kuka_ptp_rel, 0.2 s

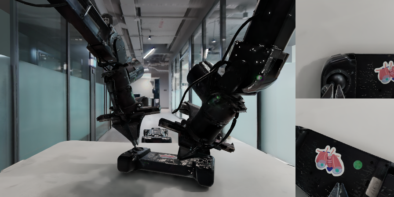R joints 27 116 55 17 -1 30, 409 -63 41, 58 35 -74, 11 -93 -36, 0. L joints -27 133 107 -41 5 -10, 464 44 63, 25 -26 -93, -32 -93 17, 4. Camera -23 7 182, 100 1 -2, 1 -100 0

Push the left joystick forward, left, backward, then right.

R: PTP_REL {A1 0.02, A2 -0.07, A3 -0.07, A4 -0.05, A5 -0.02, A6 0.05}
L: PTP_REL {A1 0.07, A2 -0.04, A3 -0.01, A4 0.08, A5 0.19, A6 0.20}
L: GRIP(3.3)
